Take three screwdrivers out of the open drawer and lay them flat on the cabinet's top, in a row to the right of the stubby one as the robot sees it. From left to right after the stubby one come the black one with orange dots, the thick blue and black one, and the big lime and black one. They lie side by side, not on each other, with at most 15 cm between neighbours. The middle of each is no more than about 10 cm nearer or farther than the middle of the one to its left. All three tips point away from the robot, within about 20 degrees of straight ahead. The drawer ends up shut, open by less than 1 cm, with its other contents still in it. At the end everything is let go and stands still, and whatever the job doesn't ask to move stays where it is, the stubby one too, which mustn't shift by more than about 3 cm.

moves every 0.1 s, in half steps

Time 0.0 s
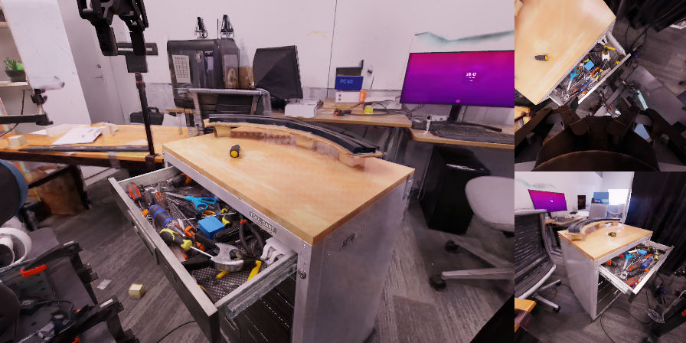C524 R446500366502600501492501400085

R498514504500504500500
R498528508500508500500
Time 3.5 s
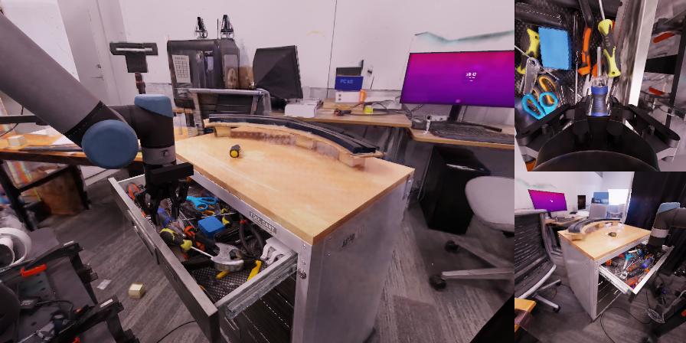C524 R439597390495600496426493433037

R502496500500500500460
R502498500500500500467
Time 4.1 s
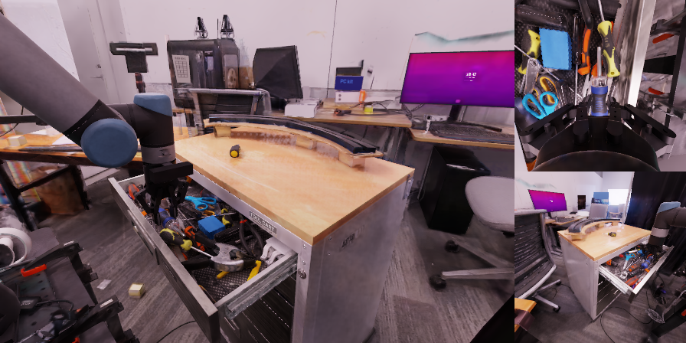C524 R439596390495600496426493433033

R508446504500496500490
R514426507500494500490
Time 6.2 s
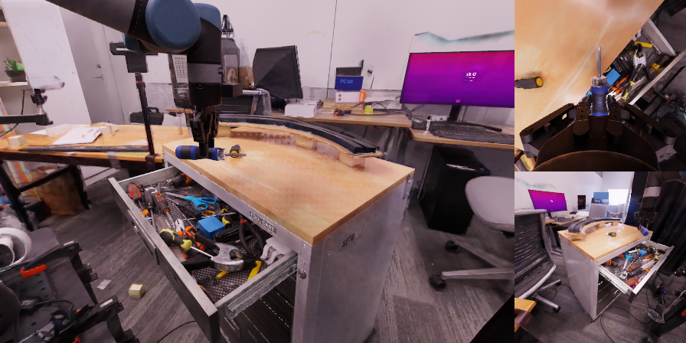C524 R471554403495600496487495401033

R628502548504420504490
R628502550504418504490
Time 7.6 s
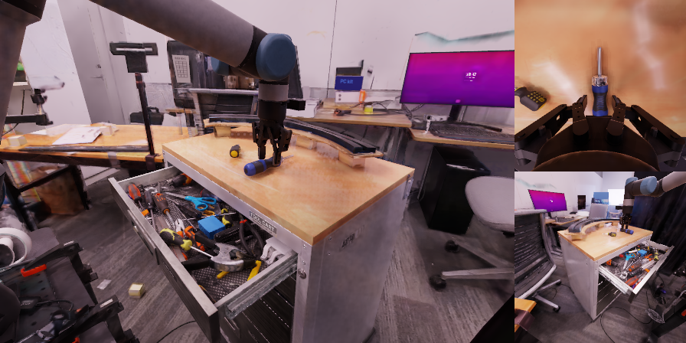C524 R508567417494600496563500422051

hold
hold
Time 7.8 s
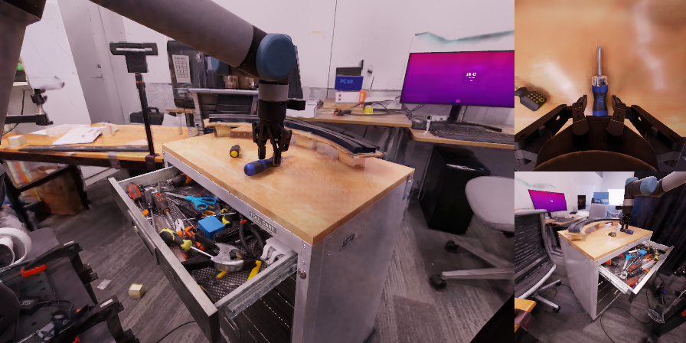C524 R508567417494600496563500422051

R498488500
R498472500
R486436499500508500500
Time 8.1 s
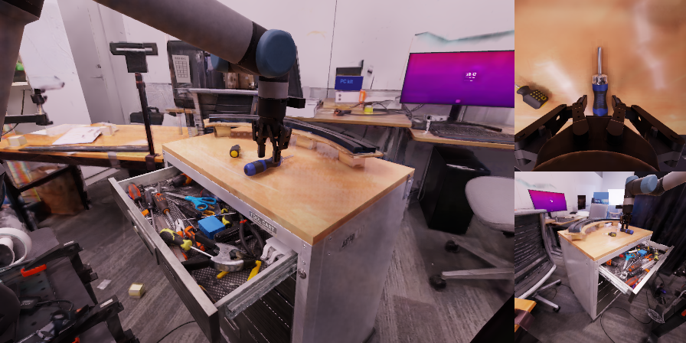C524 R507564417494600495562500422051

R474408497500518498500
R428428495502548496500
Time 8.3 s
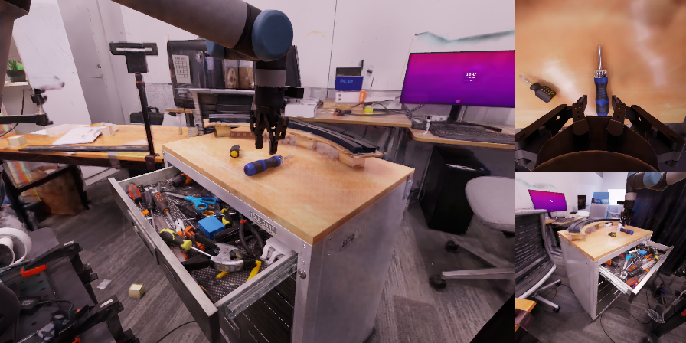C524 R504556416494600496556500417051

R392464493504572494500
R363500490504590494494
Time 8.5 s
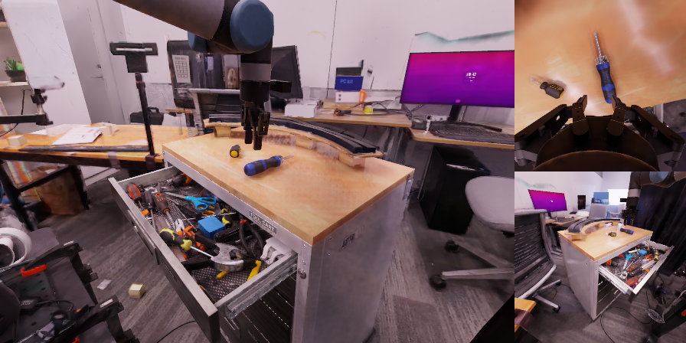C524 R494555415495600498535500406050

R365502490504590494494
R365508488504590496485
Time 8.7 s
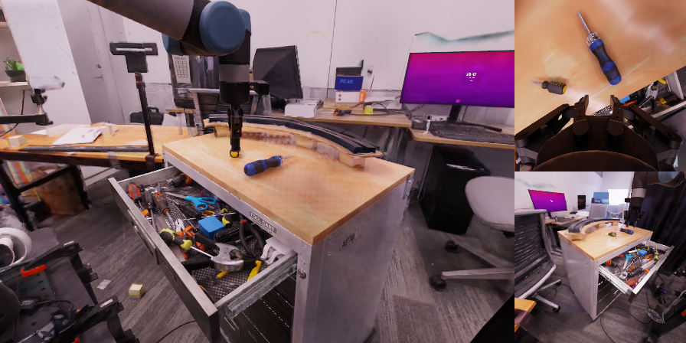C524 R482555414496600500507500400044

R365508488504590494490
R365510488504590494492
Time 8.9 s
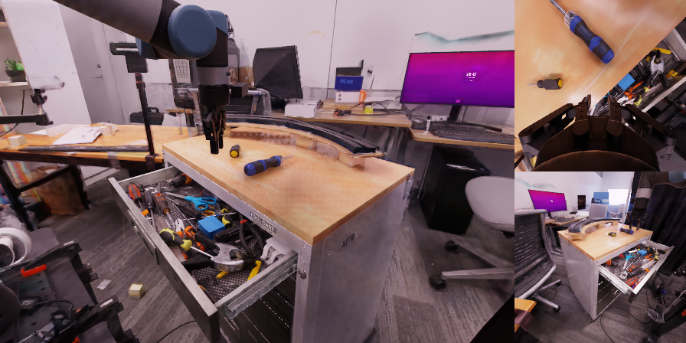C524 R470556413498600502479501402035

R365510490504590494500
R365516488504590496500
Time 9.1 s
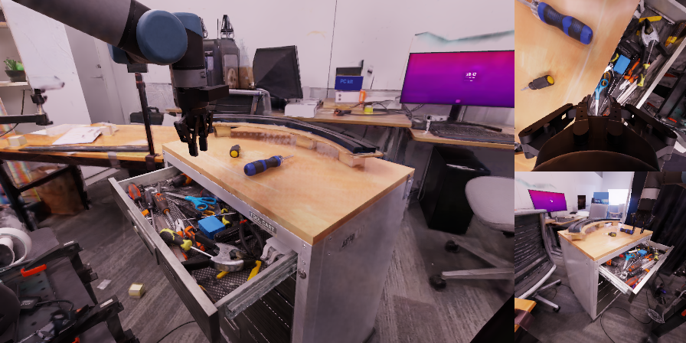C524 R457558412501600503453503412035

R365520486504590496500
R373552484504582496500
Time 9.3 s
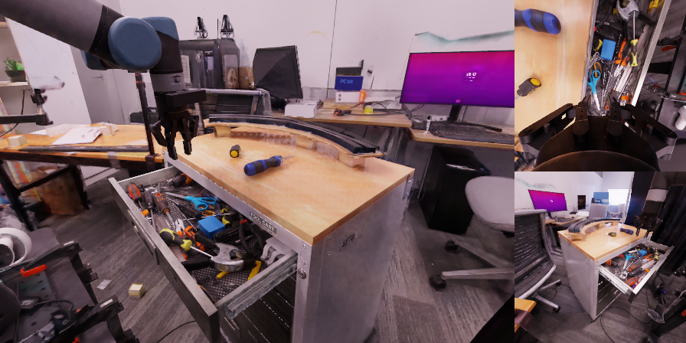C524 R446560411503600504430504429035

R381582483504574494500
R419608486502548496500
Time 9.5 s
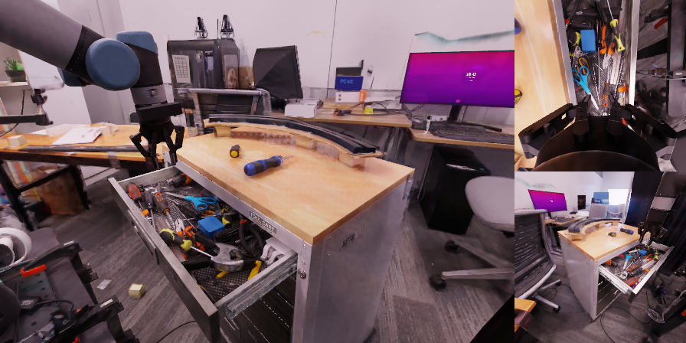C524 R436568409505600504417506445035

R447612488500528498500
R480586493500508500500
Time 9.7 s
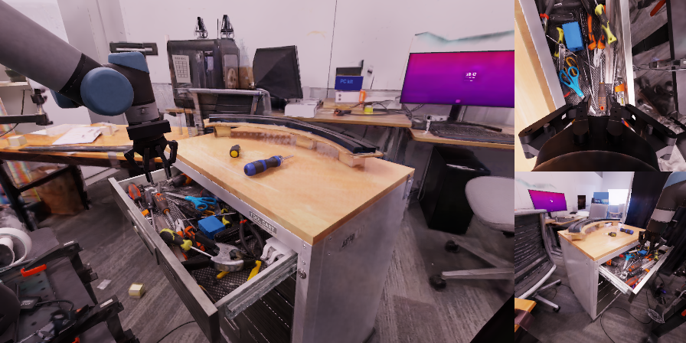C524 R432578408506600503413507451035

R488560497
R498524498
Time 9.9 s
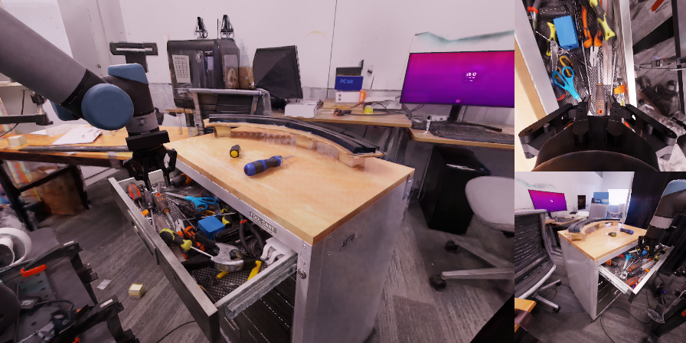C524 R431582408506600504412507452035

R498512498
hold
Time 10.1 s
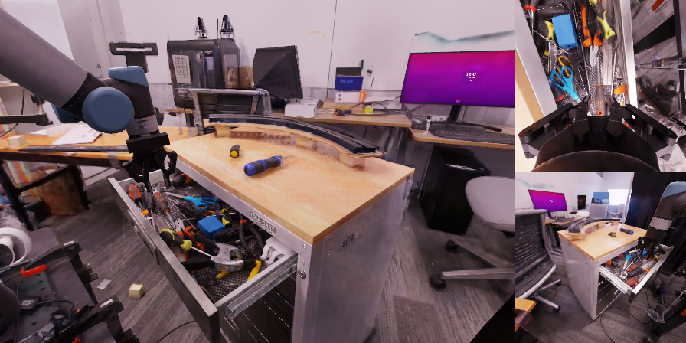C524 R431583408506600504412507452035

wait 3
R500512500500498500500
R502524500500496500500
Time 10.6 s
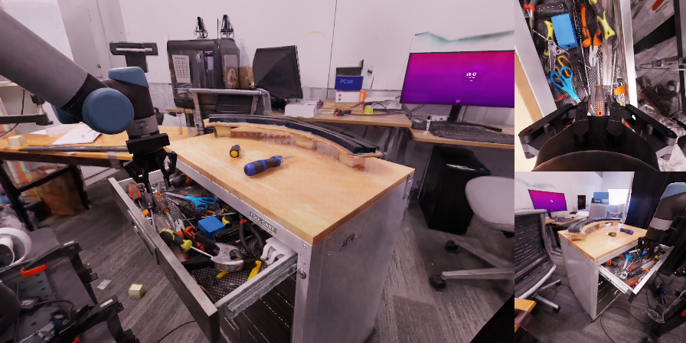C524 R431584408506600504413507452035

R506550502500492500500
R508568502500488500500
